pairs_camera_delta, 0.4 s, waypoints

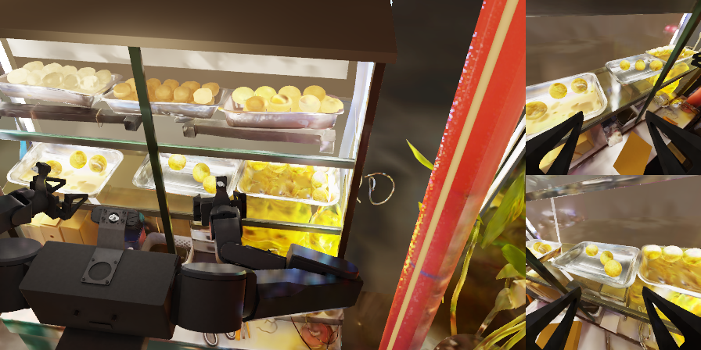R -122 57 1304, -21 -44 87, 98 -7 20, 89. L -500 40 1291, 56 -26 78, 80 41 -44, 89. Camera 1036, 0 -73 -69

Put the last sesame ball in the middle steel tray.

done
